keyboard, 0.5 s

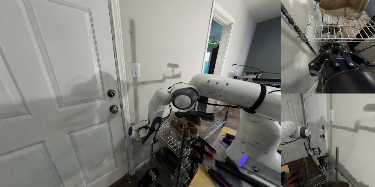R 126 677 646, 67 65 37, 49 -2 -87, 35. Camera 525, -1 27 96, 100 4 0

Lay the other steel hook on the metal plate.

-
